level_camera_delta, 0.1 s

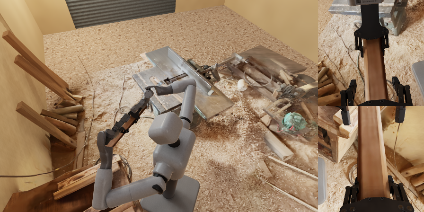R -218 1097 771, -58 66 -48, -80 -34 50, 52. L -249 1034 682, 17 66 73, 80 34 -49, 71. Camera 1327, 0 77 64, 100 0 0

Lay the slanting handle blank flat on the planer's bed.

R500500500500500500459 L500495498500500500501
